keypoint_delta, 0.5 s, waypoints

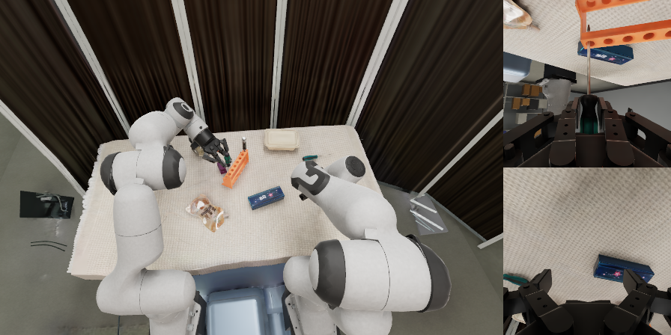R 228 977 560, -22 93 29, -80 0 -61, 85. L -115 965 696, 67 46 -58, 66 0 76, 21. Camera 1158, 0 82 57, 100 1 0

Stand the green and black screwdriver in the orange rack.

R500500500504500502496500497 L501534504486498483513499515
